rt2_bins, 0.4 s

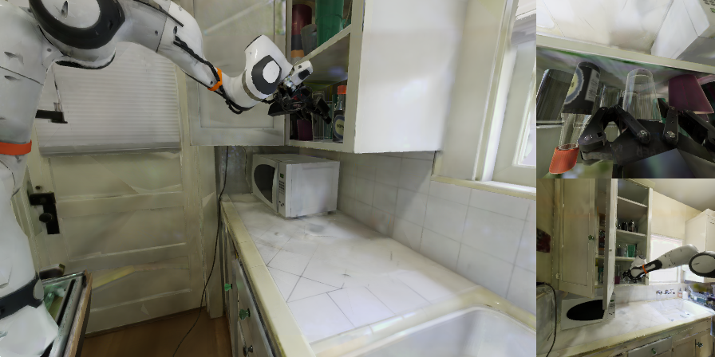R 834 -16 434, 77 -10 -63, 13 99 0, 75. Camera 209 -572 390, 56 80 -20, 82 -57 0

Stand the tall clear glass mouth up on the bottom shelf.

0 128 127 128 127 128 128 0
